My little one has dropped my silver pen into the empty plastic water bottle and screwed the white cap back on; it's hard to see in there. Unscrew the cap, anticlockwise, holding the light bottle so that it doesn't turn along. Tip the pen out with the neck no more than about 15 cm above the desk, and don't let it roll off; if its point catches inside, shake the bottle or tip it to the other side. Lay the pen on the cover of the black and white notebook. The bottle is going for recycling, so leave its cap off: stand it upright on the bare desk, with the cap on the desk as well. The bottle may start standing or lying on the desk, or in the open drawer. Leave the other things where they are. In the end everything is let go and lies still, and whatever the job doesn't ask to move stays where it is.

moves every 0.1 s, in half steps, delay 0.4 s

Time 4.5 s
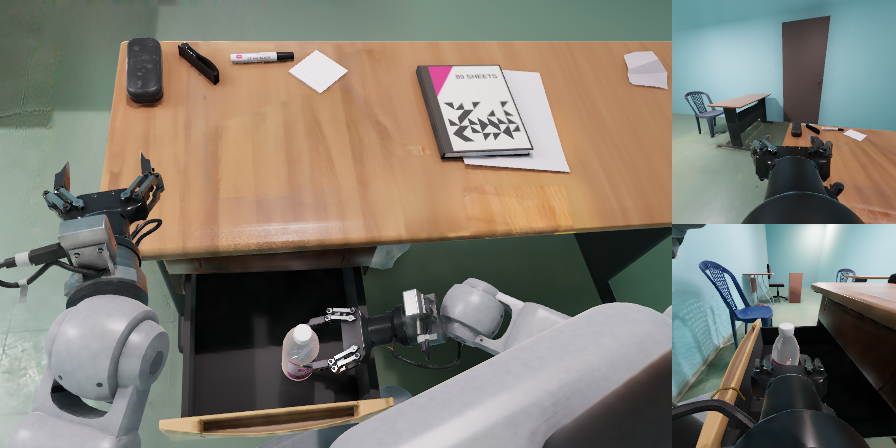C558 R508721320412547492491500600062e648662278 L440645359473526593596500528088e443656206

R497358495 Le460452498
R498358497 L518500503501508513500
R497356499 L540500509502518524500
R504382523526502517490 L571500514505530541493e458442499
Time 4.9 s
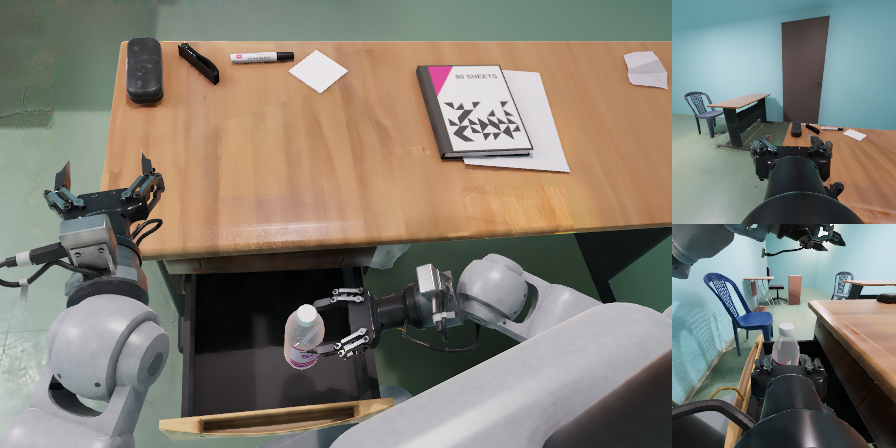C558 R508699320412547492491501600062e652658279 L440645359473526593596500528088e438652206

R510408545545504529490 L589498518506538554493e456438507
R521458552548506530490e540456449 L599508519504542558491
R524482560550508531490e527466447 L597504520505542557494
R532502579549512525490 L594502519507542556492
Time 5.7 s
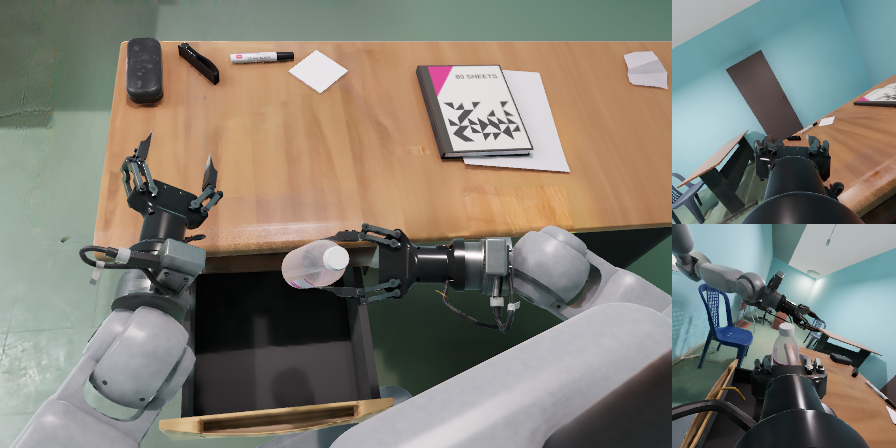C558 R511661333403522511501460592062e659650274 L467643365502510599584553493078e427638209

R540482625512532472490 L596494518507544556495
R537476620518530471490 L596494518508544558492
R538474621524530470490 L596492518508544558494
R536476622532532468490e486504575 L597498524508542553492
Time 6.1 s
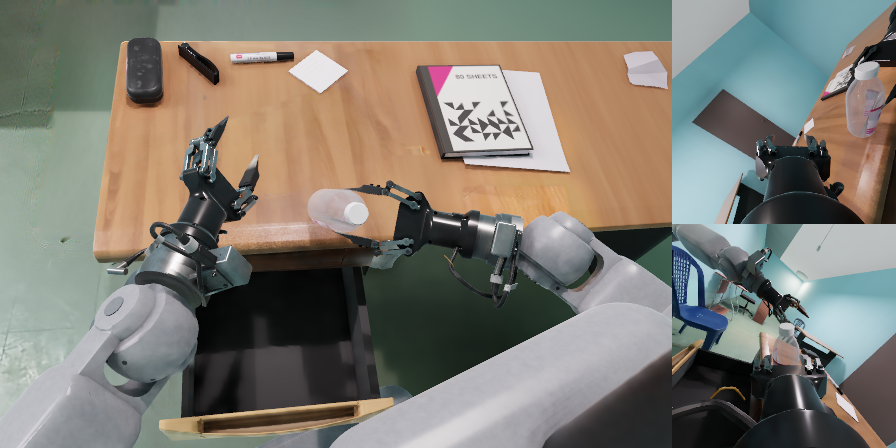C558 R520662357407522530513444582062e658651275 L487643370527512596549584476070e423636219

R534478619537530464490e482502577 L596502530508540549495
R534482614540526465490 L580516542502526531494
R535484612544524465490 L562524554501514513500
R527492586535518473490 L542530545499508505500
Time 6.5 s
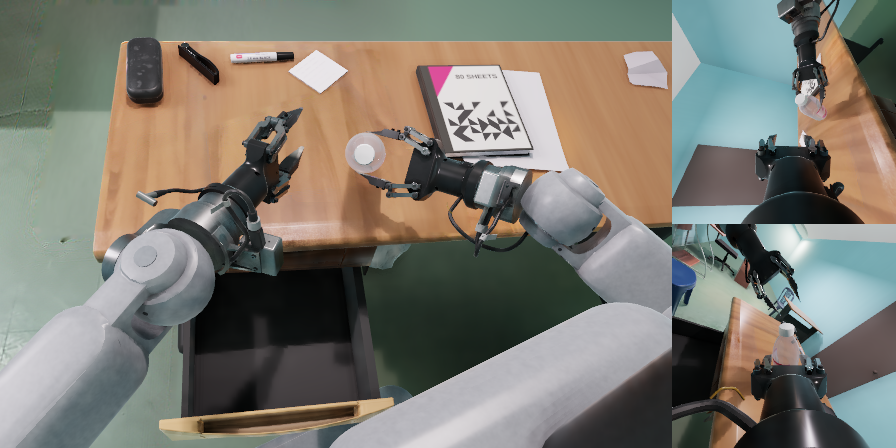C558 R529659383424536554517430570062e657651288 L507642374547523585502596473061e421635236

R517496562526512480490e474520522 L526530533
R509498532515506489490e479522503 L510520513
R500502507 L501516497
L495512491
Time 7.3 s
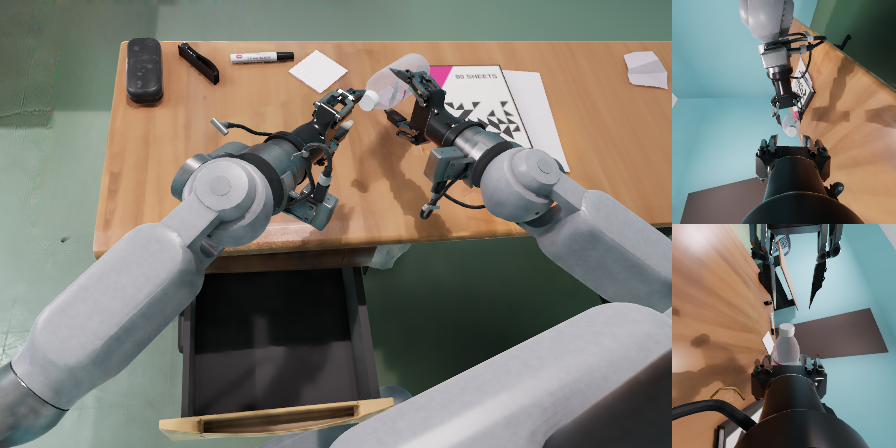C558 R539655412451529582504406535062e651653303 L526645388554530579480595478055e427638261

hold
hold
hold
hold
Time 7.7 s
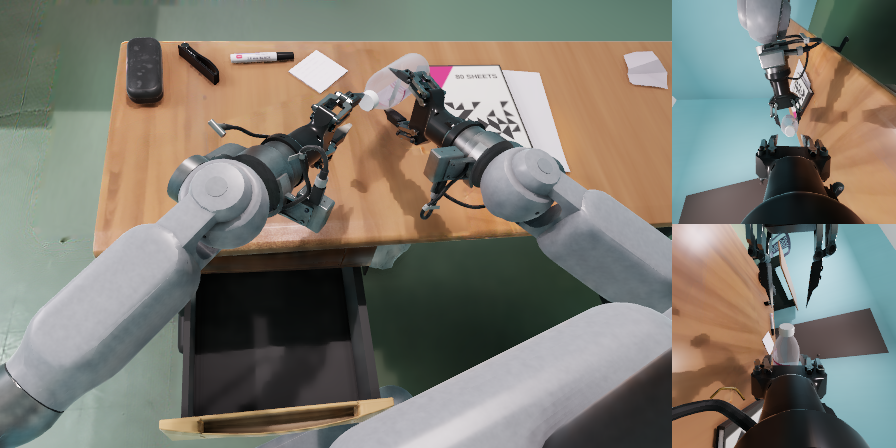C558 R538655412451529582503406535062e651653303 L525646388554531578479595477055e427637260

hold
L507504512
L514510524
L526514536
L531516545499502498500
L525512534499502498489
L514508524500500500489
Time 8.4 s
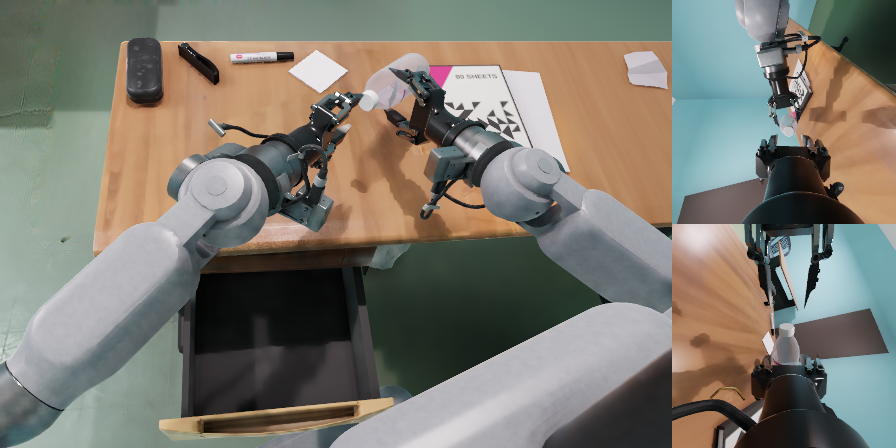C558 R538655412451529582503406535062e651653304 L526647389554531578479595477055e427638261

L508504509500500500460
L505500501500500500460
L502498499500500500464
L502498499500500500472
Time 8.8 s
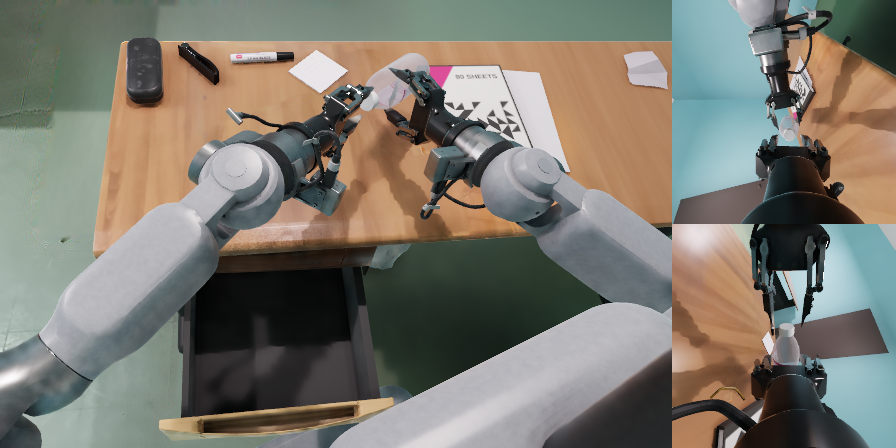C558 R538655412451529582503406535062e651653304 L530649396555531577479595477049e431639268

L502498499487494482472
L502498499474486464472
L503498501459476441490
L503498501446468423490
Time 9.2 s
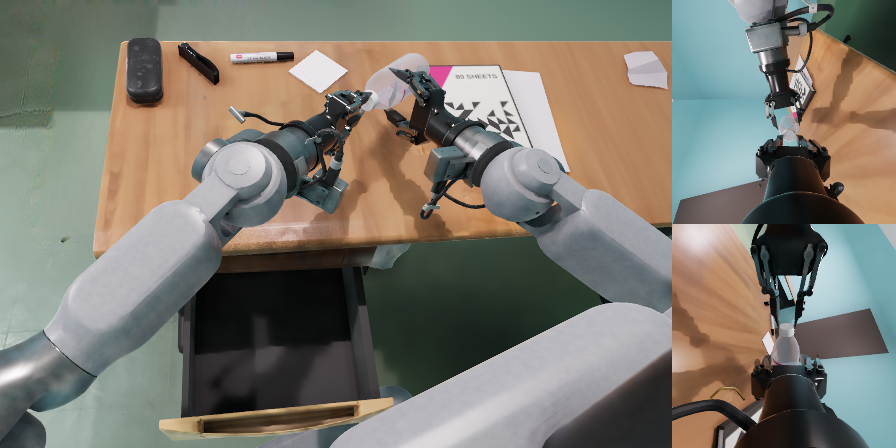C558 R538655412451529582503406535062e651653304 L530650396555531577479595477029e432640269

L502498499442466416490
L502498499441466414490
L501496497443466413490
L499496498443466413490
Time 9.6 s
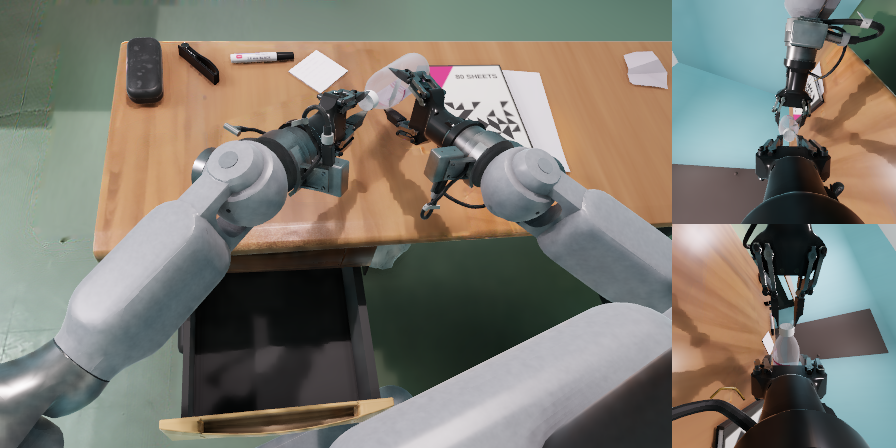C558 R538655412451529582503406535062e651653304 L530650396555532577514588454029e436646267

L498496497442466416490
L497494495441466414490e465476500
R496504498 L493498492437466416490e453466502
R496506498 L492500491432462410490e498500497
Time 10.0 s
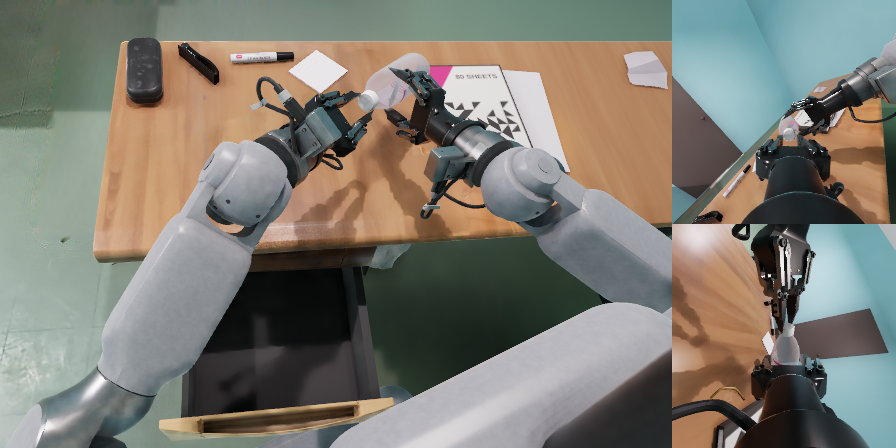C558 R538655412451529582503406535062e651653304 L530650396555531577569535437029e448660264

R498506497 L494500490441468423490e517514493
R499504498 L495498491454474437490e523520491
L497496495477488469490
L498496501496498493490
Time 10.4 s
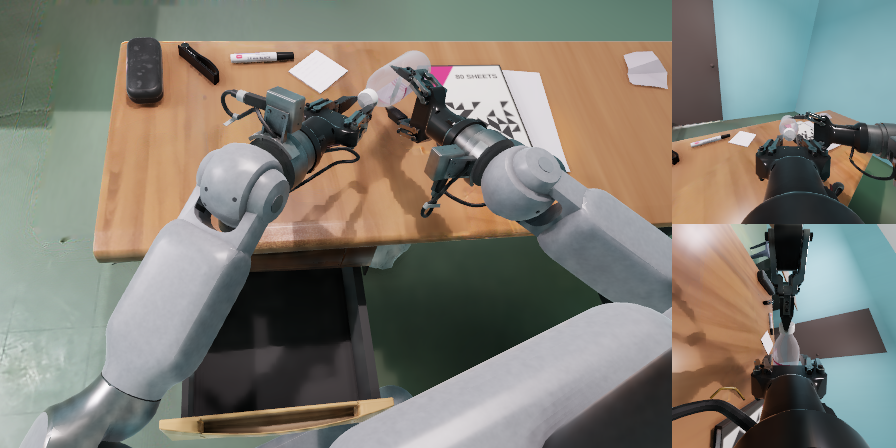C558 R539654412451528583504406534062e651653304 L530649396555530578583476450029e450662263

L499494503
L499496503
L498496501
L498496501
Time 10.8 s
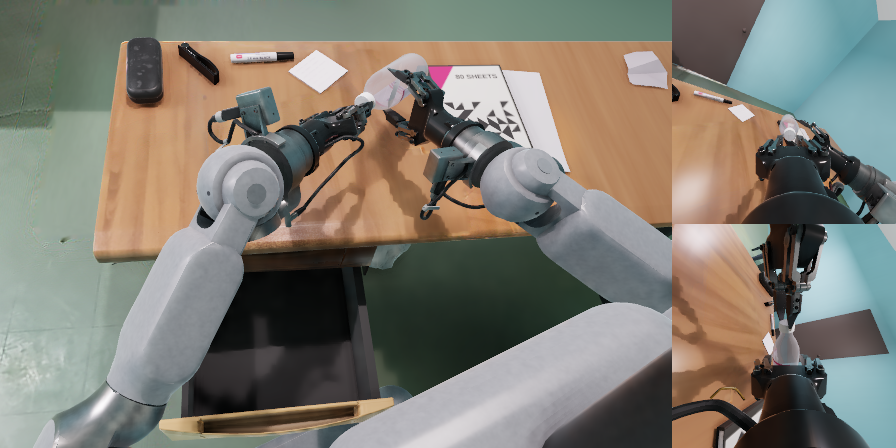C558 R538655411451529582503406535062e651653304 L529650394555531577574439472029e452664262

L498496501
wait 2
R510506513 L490492487
R520512526 L480488474
R554516545496500489490 L471504466499520519490e411430494
R581516559491498477490e524470509 L465524465497540539490e351344518
R600508569492498470490e529456518 L449538481498548552490
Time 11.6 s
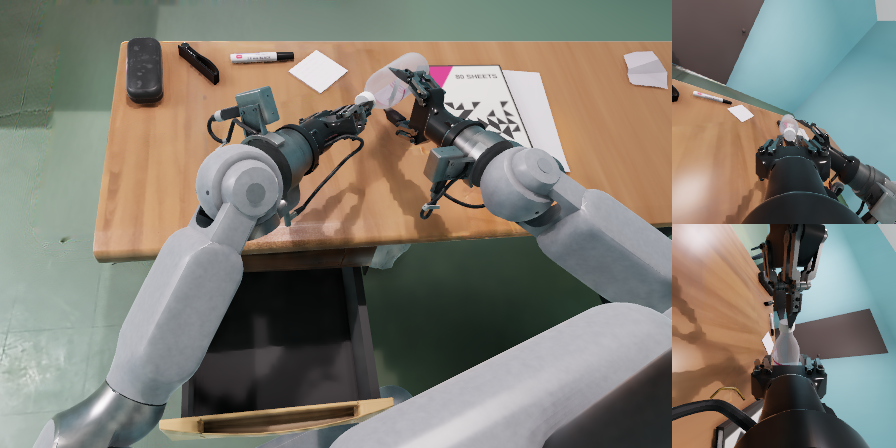C558 R538655412451528582503406535062e652653304 L529649394555531578574439471029e450662262

R604510564491500468490 L456548488497552555490
R605508566490500467490 L455554494495552556490e443272573
R603506565490498467490 L449552495496550558490e484296576
R605506566491498468490 L447550496497550559490
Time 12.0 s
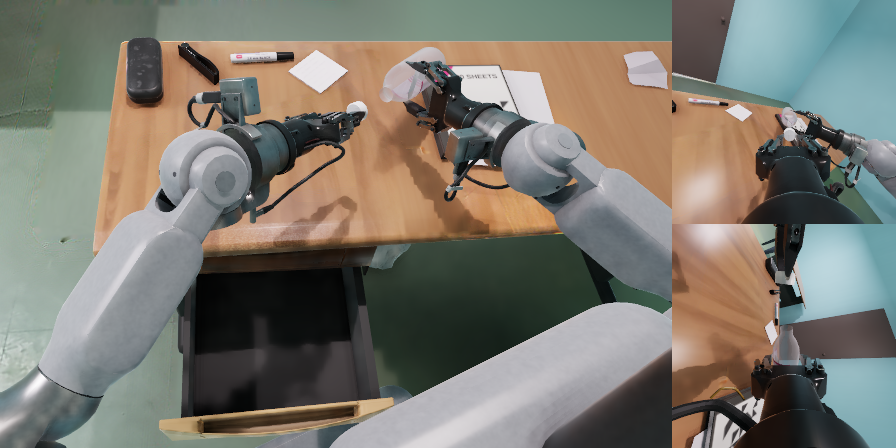C558 R550659421453537580493408539062e655648306 L525649388564539566575451457029e435645264

R605506566491498468490 L457548493495552556490
R603510565490498467490 L459544496496552553490
R604508567490498467490 L457544497496552553490e571382574
R603508565490500467490 L458542495496552553490e583388572
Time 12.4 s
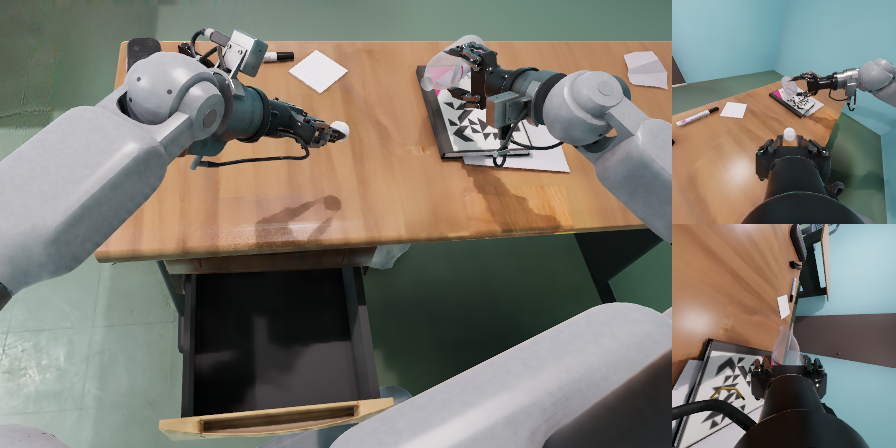C558 R570661433462554576471416545062e661635312 L518658385565565540566478428029e424605277

R600508564493500467490 L450542494498552557490
R583512556499500466490 L453542495499550554490
R571518547508500465490 L461540493498552552490
R536526523517500469490 L463550492496548549490
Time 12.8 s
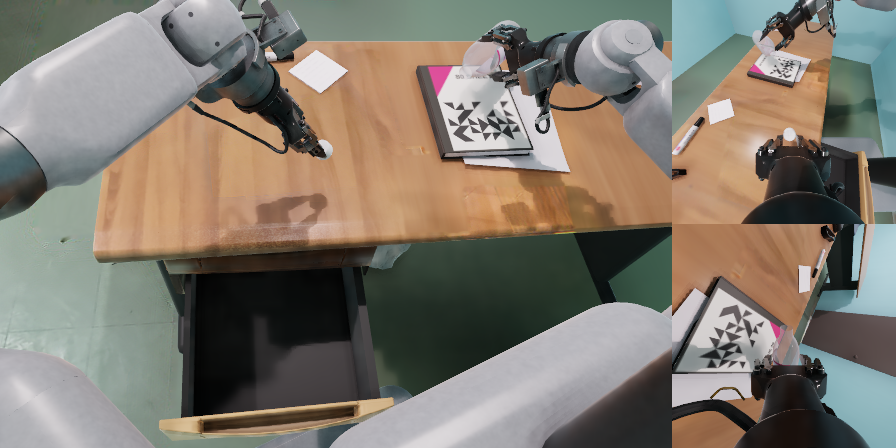C558 R590664446475567570451429550062e662625319 L513666383548587515536496407029e435583292

R515528510523500473490 L466558494498542545490
R494530494524498474490 L476564495499522526490
R490526490525498476490 L490564494498506508490e499550514
R484514488521496481490 L491548496e482552506
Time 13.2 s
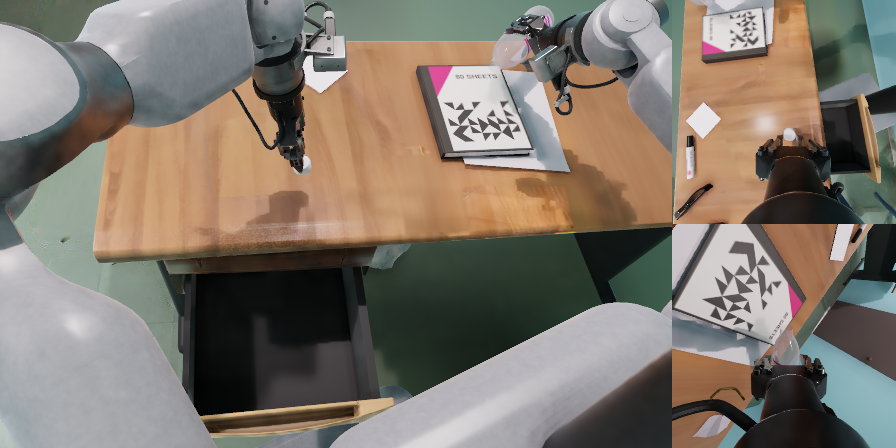C558 R607666456493569572435442549062e660624324 L505674381516599502498503400029e451572304

R487504489517496485490 L500528493
R492492493518498487490 L497508499499498498526
R491494492517498485490 L494504501500498500526
R488496491516498484490 L494502501500498500523
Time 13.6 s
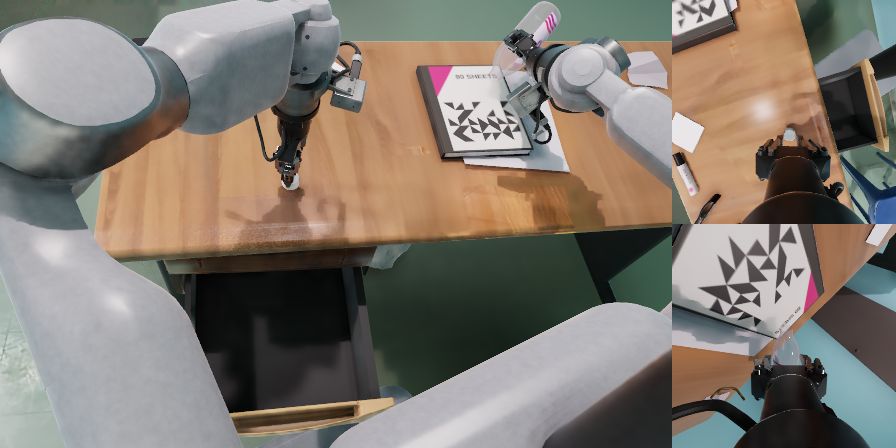C558 R608671457505554584425447539062e661625322 L502686381499600501483501402029e459574309

R488496491517498485490 L495502499500498500507e487518498
R490498490512498488490 L495484499e485510495
R492502491508498491490 L498468497
R495500496505500497490e497512495 L485434495506500499500
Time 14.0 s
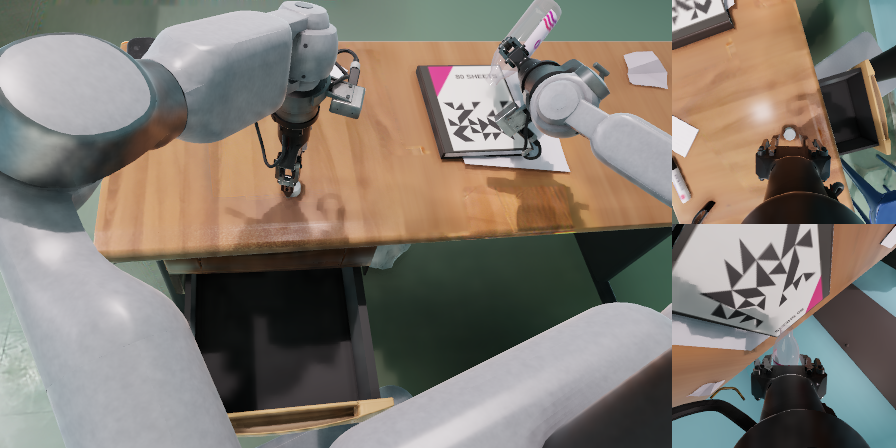C558 R607669456510542590419450531062e661626321 L502688380500600500483500401050e458577309

R495506496e497512495 L472408488514500496500
L441398474529498490500
L423400459540500486500
L426424453534500487500
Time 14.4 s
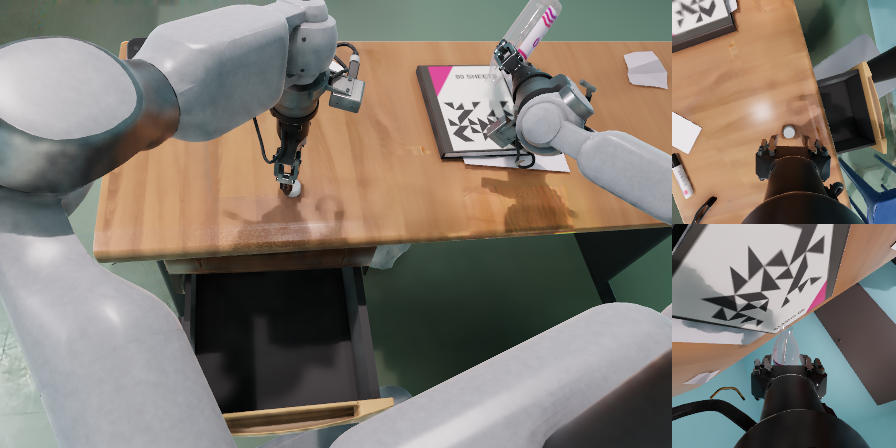C558 R606668455512533594415454527062e660628320 L502683380501600501483501401053e454576306

L451444459524502490500e419500388
L480474477513502495500
L493490492
L502500499
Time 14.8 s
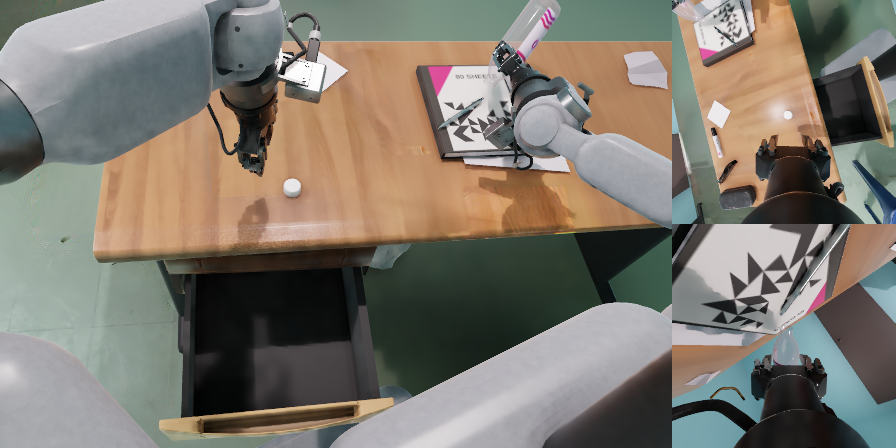C558 R606668455512532594415454527062e660629320 L489664376508597522486523404053e436567288

hold
hold
hold
hold
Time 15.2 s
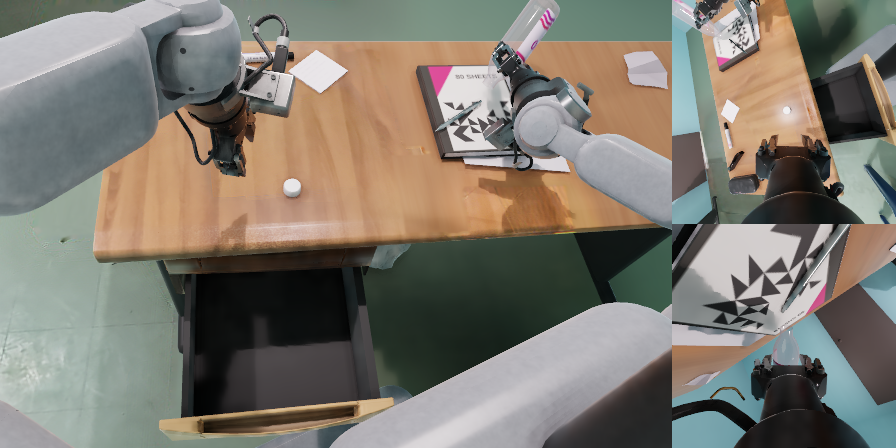C558 R605668454512533594415454527062e660629320 L485659372512595530486531406053e427567276

hold
R500478500
R500456500
R482436501489502518490
R460436498476506535490
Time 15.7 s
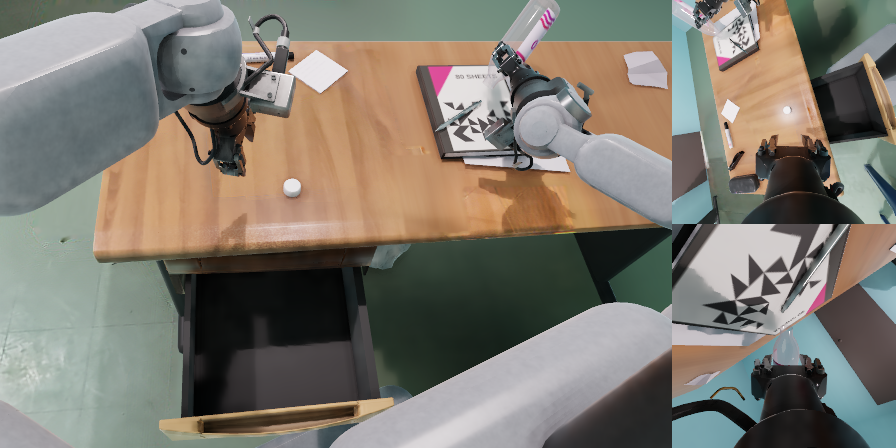C558 R606668455512533594415454527062e660629320 L485659372512595530486531406053e427568276

R444446500470508548490
R436472498466508557490
R439486498464510558490
R443486501463510556490
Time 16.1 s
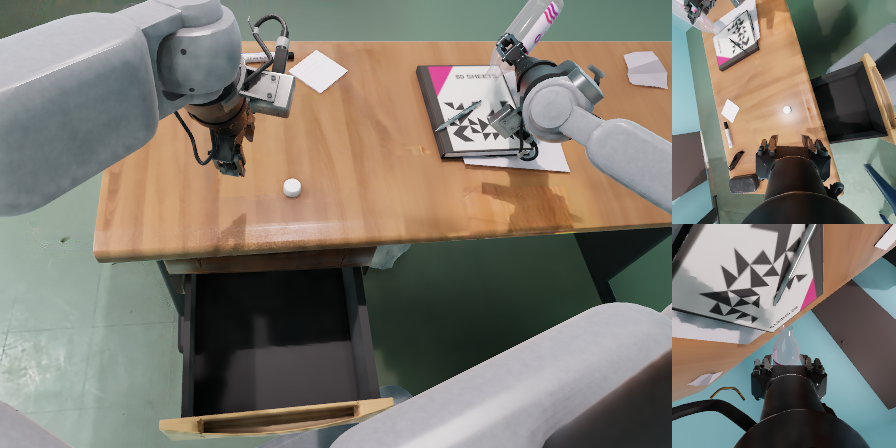C558 R604662454511541591420450532062e660627321 L485659372512595530486531406053e427568276

R443488501463510556490
R445488502463512556490
R443490501461512557490
R443490501460512558490
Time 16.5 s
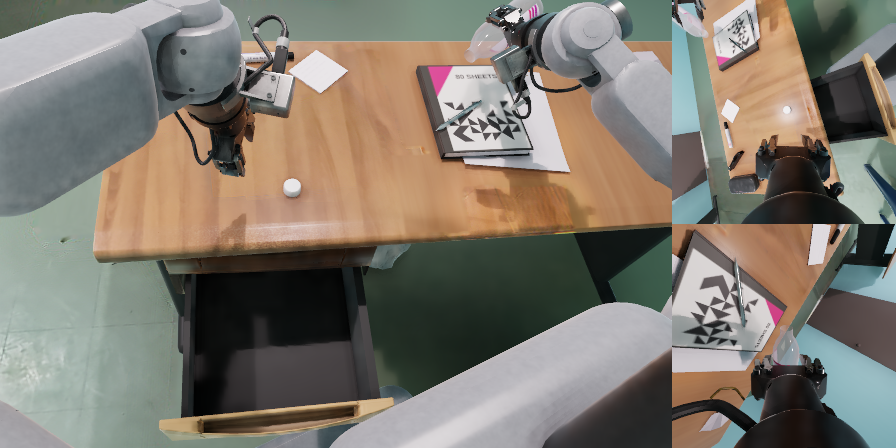C558 R591657452495565576445434552062e652632328 L485659372512595530486531406053e427568276

R444490500460512558490e464496533
R444492500461512557490e474490527
R447496501460512555490
R443498498459512556490
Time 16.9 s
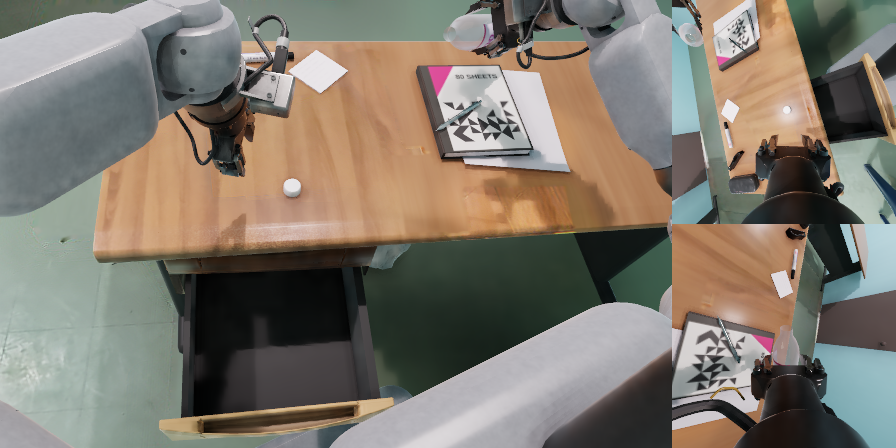C558 R578656450470577556476437574062e642637336 L485659372512595530486531406053e427568276

R442494499459512556490e469504518
R443494498459510556490e478502513
R449504500459510554490
R446510499459512554490
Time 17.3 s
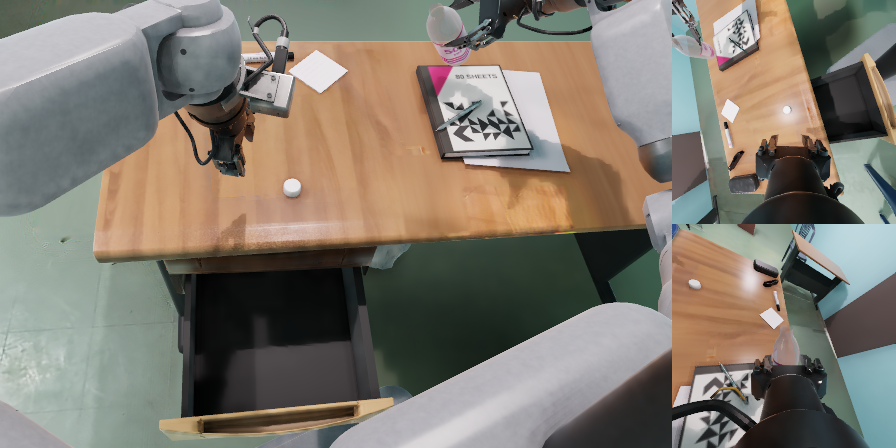C558 R565654449442572538505457590062e634637341 L485659372512595530486531406053e427568276

R468532500475508533490
R492552502490504510490e505508493
R501536502e519494493
R504524500
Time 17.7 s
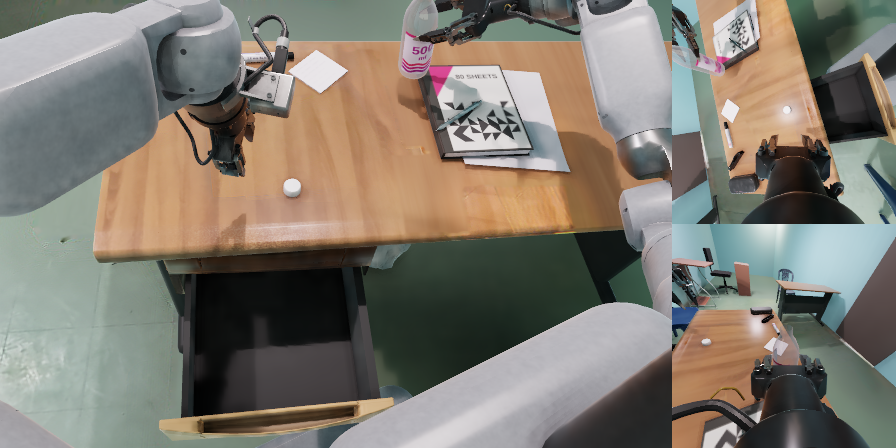C558 R553653448418552524522490597062e628640343 L485659372512595530486531406053e427568276

R501510502
R501504502
hold
hold
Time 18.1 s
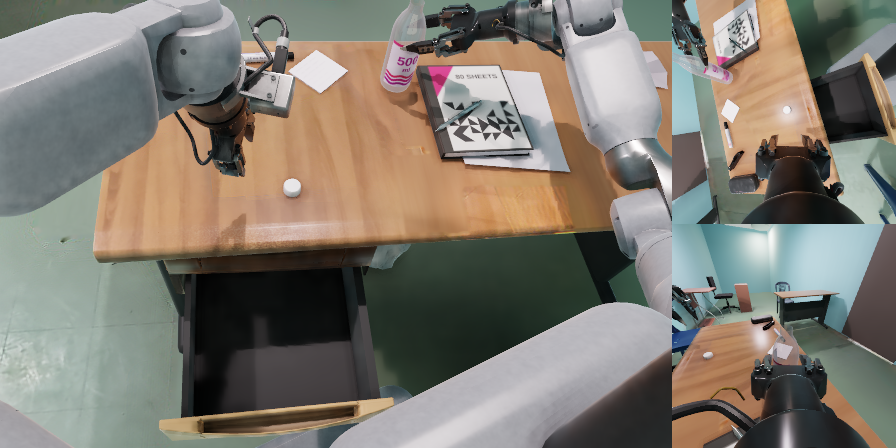C558 R550660448414546522525500597062e627642342 L485659372512595530486531406053e427568276

R499504503
R498506504501500502490
R497508502
R498508501
R501510502e515490498
R501510502e518488499
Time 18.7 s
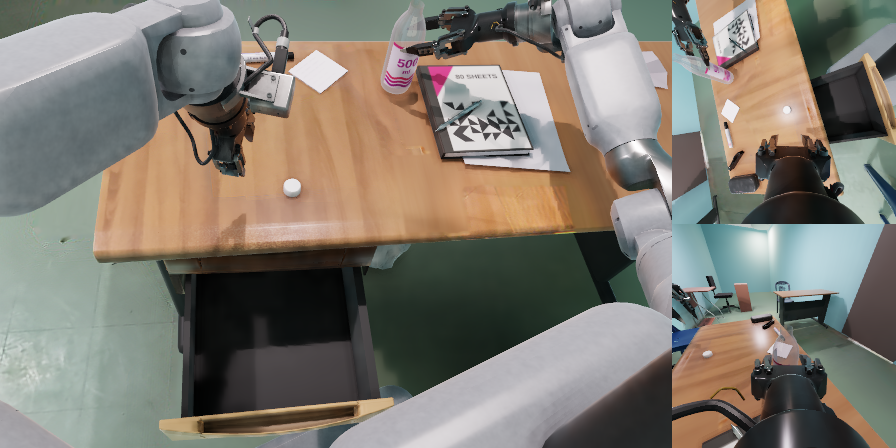C558 R550661448414546522525500597062e627642342 L485659372512595530486531406053e427568276

R504512502
R503514501
R500500500500500500490
hold
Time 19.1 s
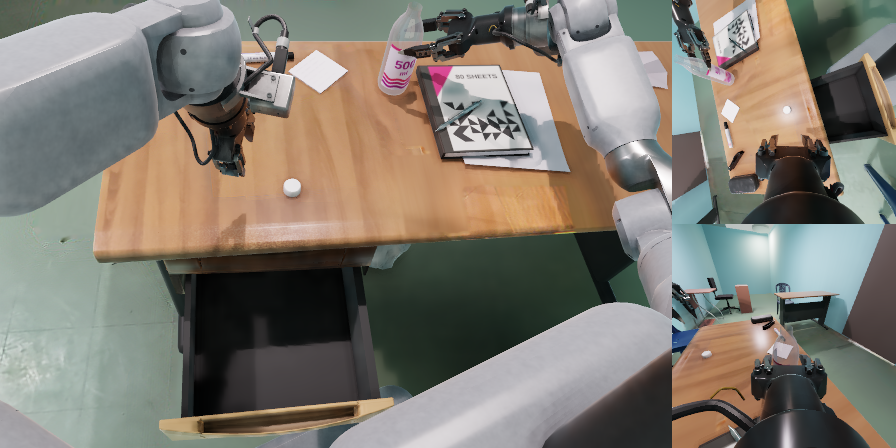C558 R550662448413545522525500597062e628642342 L485659372512595530486531406053e427568276

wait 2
R500502500500500500526
R502502499500500500526
R502502499500500500523
R503500501500500500508
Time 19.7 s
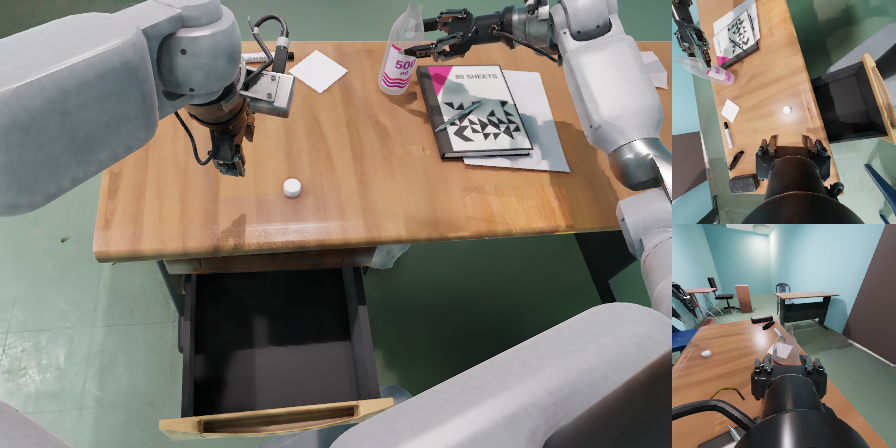C558 R550662448413545522525499597062e629641342 L485659372512595530486531406053e427568276

R517496497e523488496
R533496493e533484490
R564494486
R577492478
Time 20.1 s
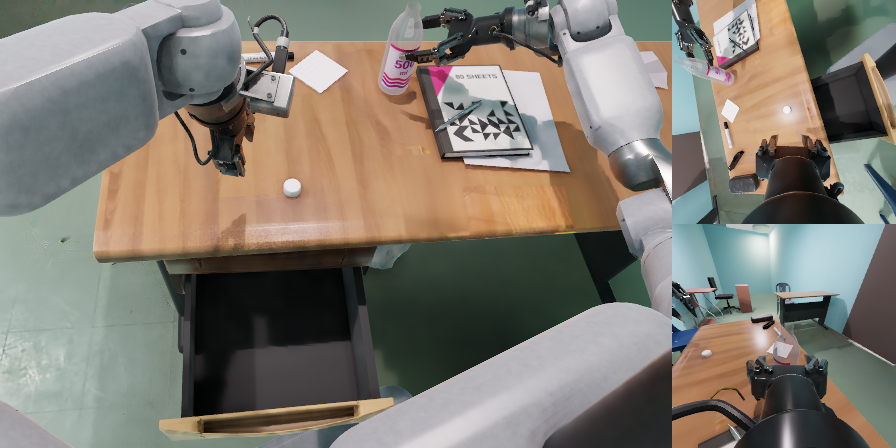C558 R550662448413545522525499597087e629641342 L485659372512595530486531406053e427568276

R595468477
R602450476
R583448480e559456477
R561458485e549458481
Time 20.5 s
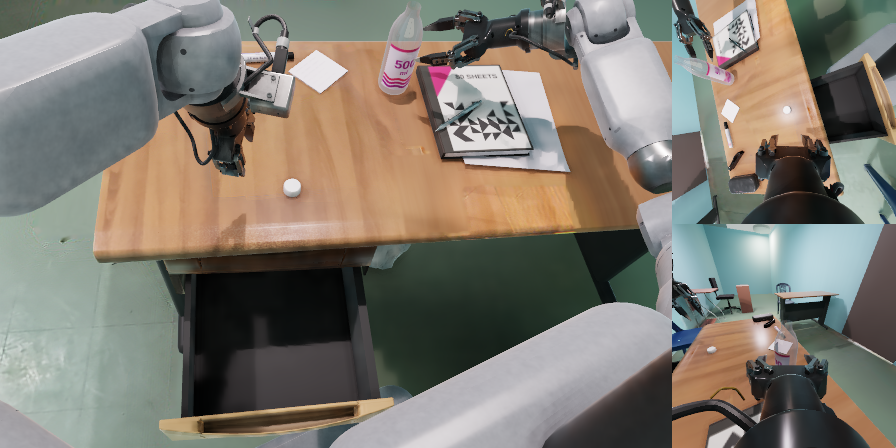C558 R558661446413545522525500597087e636638339 L485659372512595530486531406053e427568276

R529484490
R509498495
R496504498
hold
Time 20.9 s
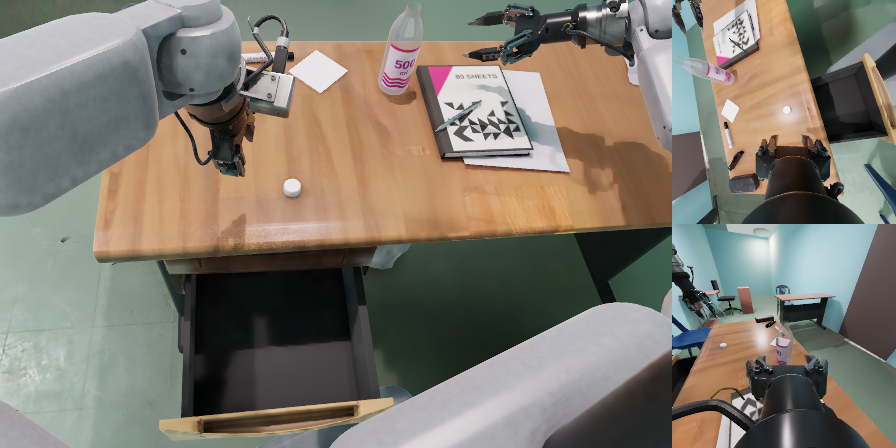C558 R576652442413544523525499597087e646632335 L485659372512595530486531406053e427568276

hold
hold
hold
hold
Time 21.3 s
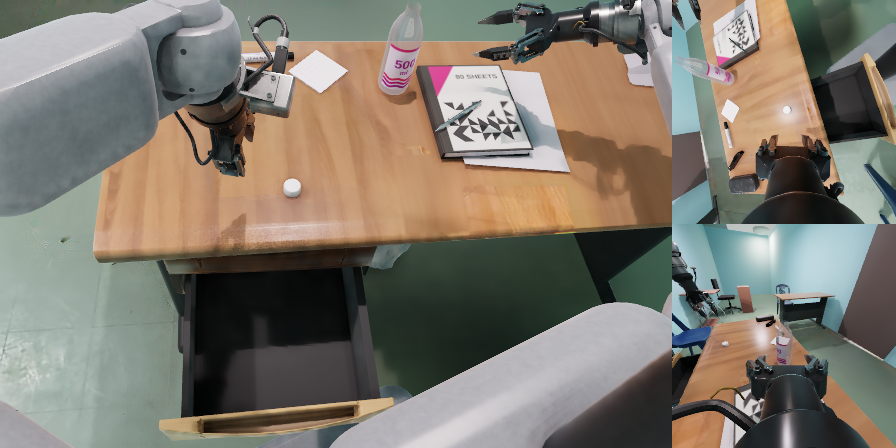C558 R579651441414545523525499597087e649630334 L485659372512595530486531406053e427568276

hold
hold
hold
hold
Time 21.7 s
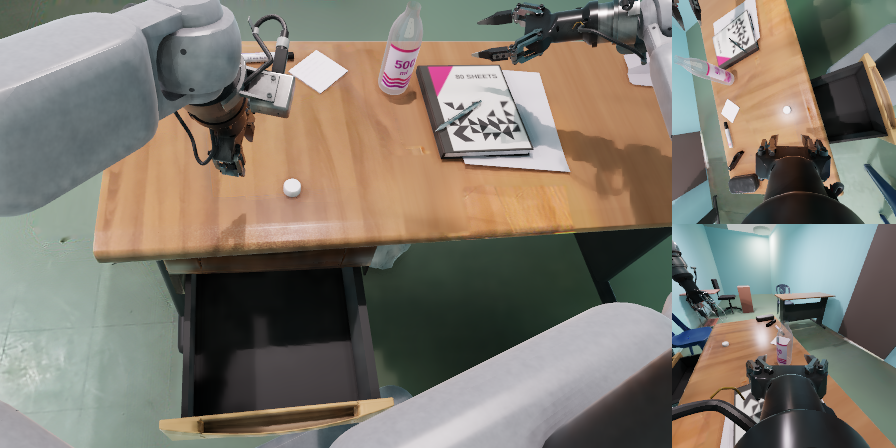C558 R579651441413545522525499597087e649630334 L485659372512595530486531406053e427568276

hold
hold
hold
hold
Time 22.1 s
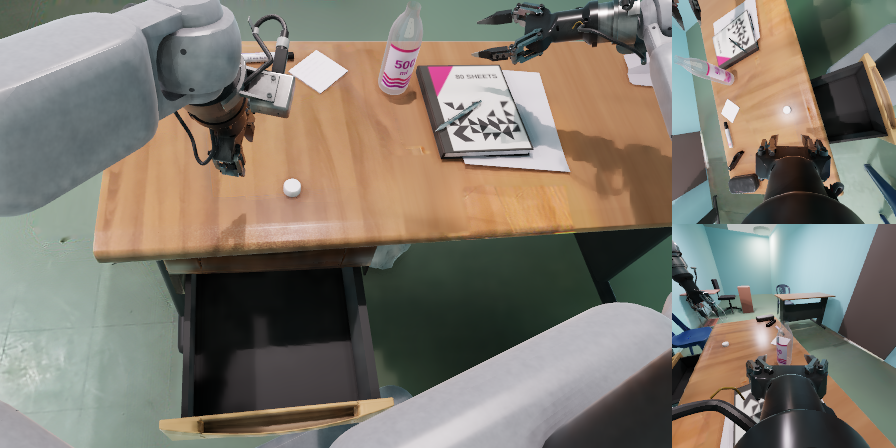C558 R579651441413545522525499597087e649630334 L485659372512595530486531406053e427568276

hold
hold
hold
hold
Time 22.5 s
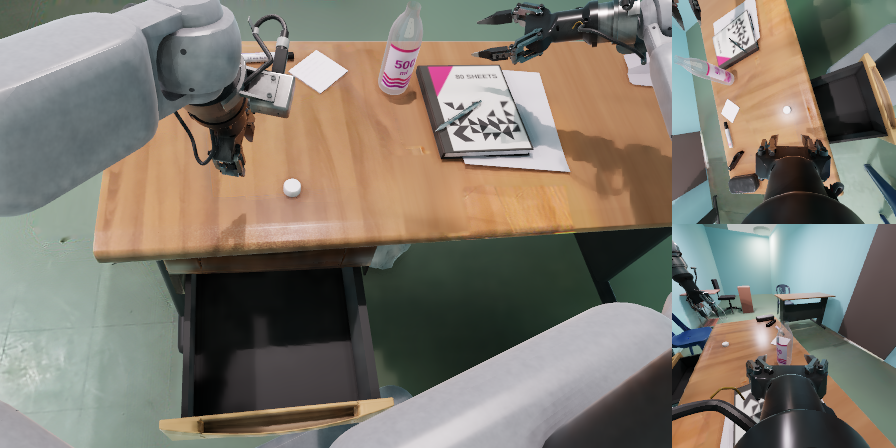C558 R579651441413545522525499597087e649630334 L485659372512595530486531406053e427568276

done
